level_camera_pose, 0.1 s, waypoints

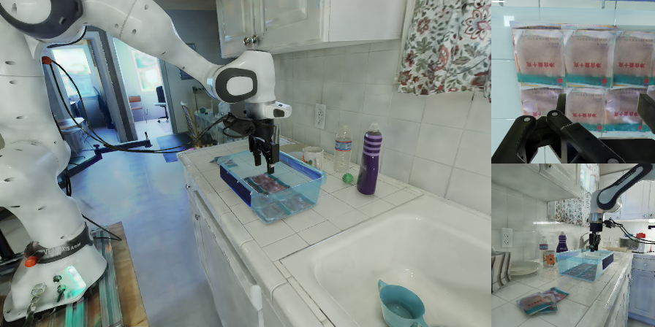R 38 316 710, 1 100 1, -46 0 89, 74. Camera 438, -3 38 92, 100 7 0
R509579428501600501454500589074

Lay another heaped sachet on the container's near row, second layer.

R508572434500600501446499584088
